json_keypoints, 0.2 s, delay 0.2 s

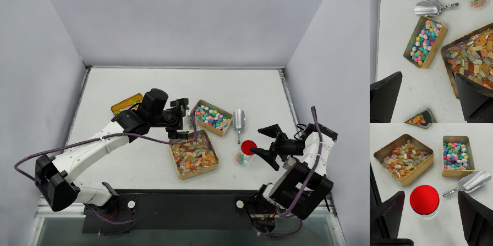R 207 -283 174, 34 64 -69, 88 -48 -2, 87. L 256 -2 249, 29 -81 -51, -87 0 -49, 80. Camera -175 10 943, 52 -1 -86, 0 -100 1
{"right": {"points": [166.4, -360.1, 257.1, 160.4, -257.4, 175.4, 253.6, -308.9, 173.4]}, "left": {"points": [222.0, 95.0, 310.2, 213.0, -2.2, 224.4, 299.5, -2.6, 273.5]}}

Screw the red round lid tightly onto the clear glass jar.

{"right": {"points": [169.3, -360.2, 262.7, 163.2, -258.7, 179.4, 257.4, -309.0, 179.8]}, "left": {"points": [221.9, 94.9, 310.2, 212.5, -2.2, 224.3, 299.7, -2.7, 273.8]}}
